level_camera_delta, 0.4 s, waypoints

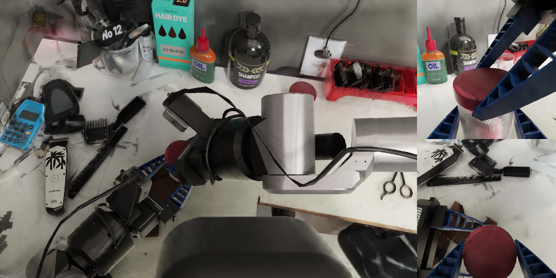R -36 735 384, -53 77 36, 56 0 83, 56. L -38 772 382, 66 0 76, 76 0 -66, 53. Camera 857, 1 87 49, 100 -1 0

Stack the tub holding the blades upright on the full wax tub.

R500500500500500500459 L500500500500500500466
